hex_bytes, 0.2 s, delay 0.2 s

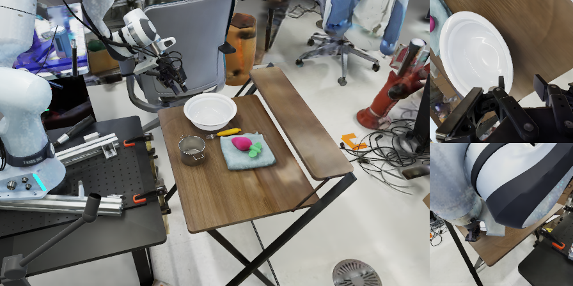R -135 874 1241, 50 82 -27, -71 57 43, 46. Camera 984, 0 68 73, 100 0 0

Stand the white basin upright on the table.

8037FE803800800800786
